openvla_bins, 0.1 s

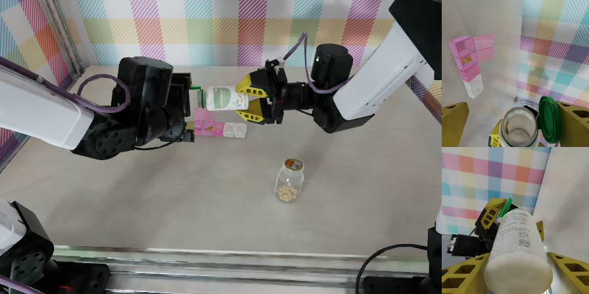R 42 -100 572, -100 5 -1, 2 60 80, 49. L -69 -90 578, 31 -33 89, -2 -94 -34, 79. Camera 479, -1 -72 -69

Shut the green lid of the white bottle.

128 128 128 128 128 128 107 129 130 129 128 128 128 217
